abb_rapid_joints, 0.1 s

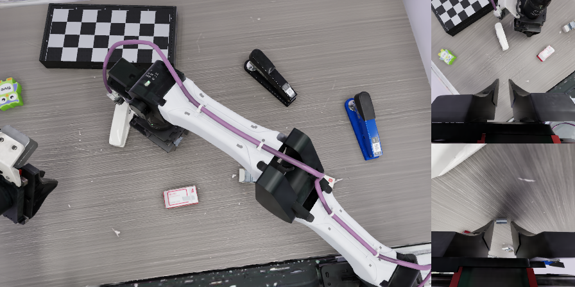R joints 47 155 145 -74 0 -2, 341 61 16, 7 8 -99, 75 -66 0, 43. L joints 12 56 47 -44 34 38, 247 279 171, 59 -45 -67, -61 -79 0, 26. Camera 120 11 733, 27 -5 -96, -12 -99 2
T_ROB_R: MoveAbsJ [46.7,154.8,145.3,-74.5,0.4,-1.7], vmax, fine, tool0;
T_ROB_R: g_MoveTo 43.1;
T_ROB_L: MoveAbsJ [11.8,56.0,46.6,-44.1,33.6,38.0], vmax, fine, tool0;
T_ROB_L: g_MoveTo 26.4;

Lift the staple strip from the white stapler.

T_ROB_R: g_MoveTo 41.6;
T_ROB_L: g_MoveTo 26.5;
